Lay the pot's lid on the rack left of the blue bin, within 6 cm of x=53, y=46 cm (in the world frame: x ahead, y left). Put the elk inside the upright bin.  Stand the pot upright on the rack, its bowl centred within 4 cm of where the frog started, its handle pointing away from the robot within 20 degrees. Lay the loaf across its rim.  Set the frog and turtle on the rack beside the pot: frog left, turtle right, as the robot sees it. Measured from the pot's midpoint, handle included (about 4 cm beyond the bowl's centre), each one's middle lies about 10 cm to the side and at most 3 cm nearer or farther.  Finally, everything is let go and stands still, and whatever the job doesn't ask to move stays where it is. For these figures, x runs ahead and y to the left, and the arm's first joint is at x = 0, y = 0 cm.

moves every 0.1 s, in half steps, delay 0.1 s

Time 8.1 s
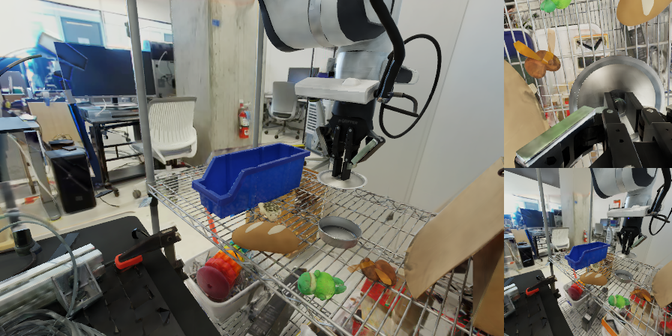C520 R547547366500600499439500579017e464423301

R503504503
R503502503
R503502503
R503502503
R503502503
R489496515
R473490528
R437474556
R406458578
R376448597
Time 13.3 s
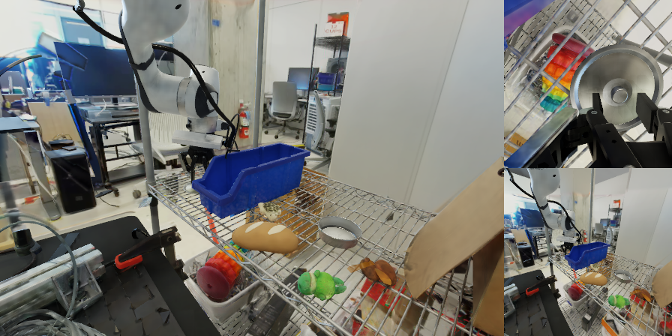C520 R459584435492600502400492504040e448453334

R509378493498508499500
R509340484495532502540
R506316474494556504540
R514324456492580508539
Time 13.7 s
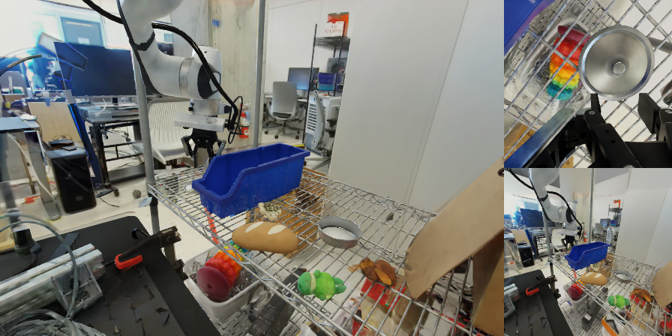C520 R463566438493600505401493514053e447444331

R524342438492594508529
R559394408490606509519
R584436384489616511509
R607472365490624513500
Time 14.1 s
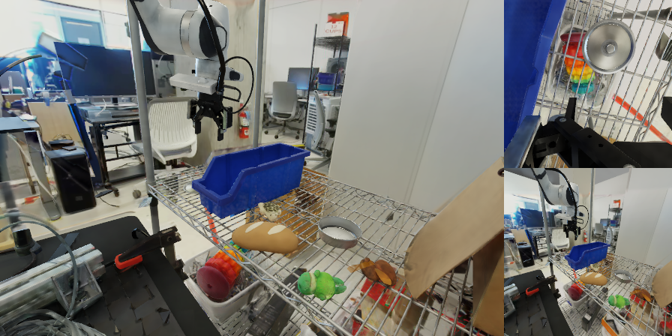C520 R472546433493600506419491559083e446431323

R618490359492630514500
R621494362494632515500
R618492365496634516500
R614488370496634516500
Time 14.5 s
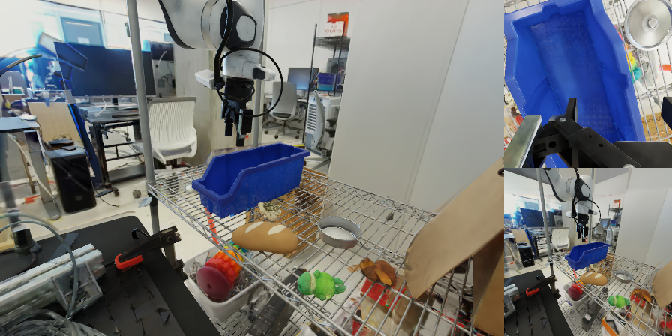C520 R491546416492599507464491593083e448425317

R612486374496634516500
R601492384496628516500
R594500396497620516500
R562534424497602516500
